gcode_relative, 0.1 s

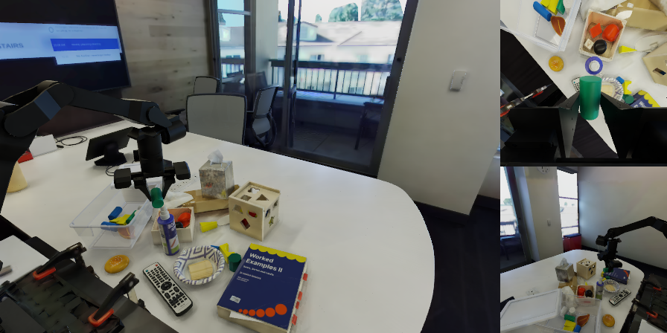R 409 5 248, 2 11 -99, 78 -62 -6, 27. Camera -10 -533 640, 79 44 -43, 48 -87 -1

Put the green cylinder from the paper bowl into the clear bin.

G91 G1 X2.6 Y8.7 Z-4.8 A0.6 B0.4 C-0.7 S21.5
